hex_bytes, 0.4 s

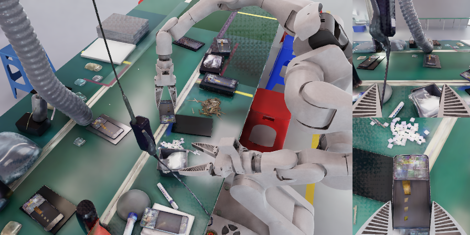R -50 952 1029, 2 95 -30, -100 -1 -9, 72. L 43 818 609, -85 38 36, 39 0 92, 119. Camera 1020, 0 71 71, 100 0 0

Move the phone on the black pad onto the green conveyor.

75D8B976F6F9803B787DE80080080080080080002E
